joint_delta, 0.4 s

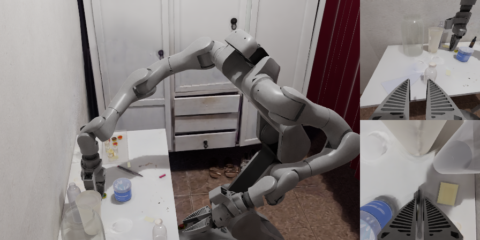R joints 18 -21 -88 -59 13 -59 59, 584 -161 17, 0 0 -100, 92 -40 0, 16. L joints 114 13 -25 -149 -12 28 -29, 339 230 139, 76 -35 -55, -42 -91 0, 41. Base. Camera 774 1146 1299, -34 -75 -56, -91 41 0

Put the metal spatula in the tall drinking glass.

R499501500503500502499499 L500500500500500500500501 B500500500
